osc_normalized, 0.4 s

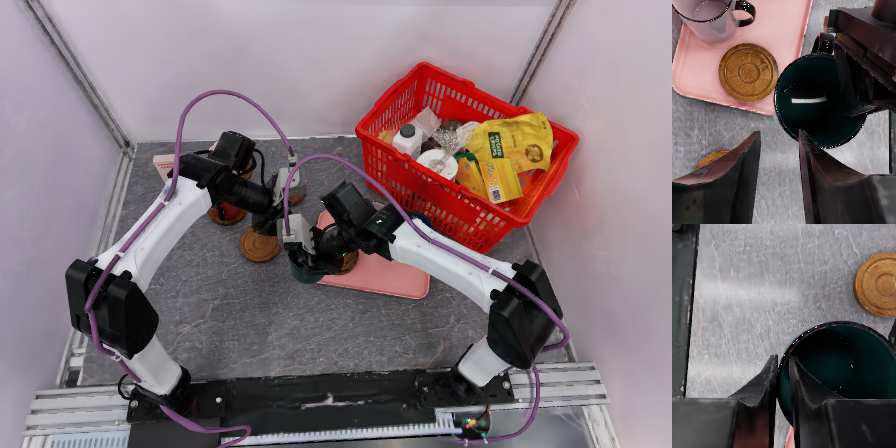R 217 27 187, -8 77 -63, 100 9 -2, 8. L 301 52 228, -4 -79 -62, -99 -3 11, 29. Camera -138 -13 967, 51 -3 -86, -5 -100 1

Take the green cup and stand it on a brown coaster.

[0.000, 0.000, 0.000, 0.000, 0.000, 0.000, 1.00, 0.022, -0.175, -0.149, 0.001, 0.004, -0.004, 0.32]
